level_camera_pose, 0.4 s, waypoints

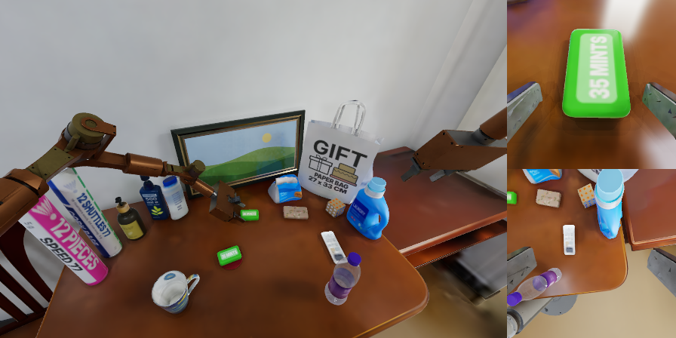R 446 354 426, -16 94 31, 98 13 13, 84. L -51 691 596, 70 71 3, 3 0 -100, 74. Base. Camera 716, 0 61 79, 100 0 0
R612589357484594531598513513084 L487673399570571503503500400074 B500500500

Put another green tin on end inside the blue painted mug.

L487674399570571501503499400074
